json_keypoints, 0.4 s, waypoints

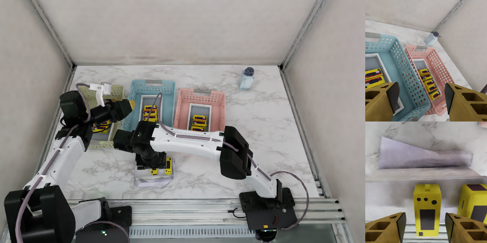R 152 110 87, -1 0 -100, -7 -100 0, 45. L 341 171 238, 53 -82 -22, -59 -54 61, 50. Camera -118 41 856, 50 -7 -86, -11 -99 1
{"right": {"points": [152.4, 110.8, 207.0, 153.9, 142.8, 86.8, 149.6, 77.6, 87.2]}, "left": {"points": [277.9, 269.8, 264.3, 320.7, 152.5, 259.4, 361.6, 190.0, 217.0]}}

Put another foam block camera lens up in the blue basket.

{"right": {"points": [153.3, 110.7, 201.5, 153.2, 126.9, 81.2, 150.9, 90.3, 81.9]}, "left": {"points": [277.8, 269.8, 264.3, 320.7, 152.5, 259.3, 361.4, 189.9, 216.9]}}
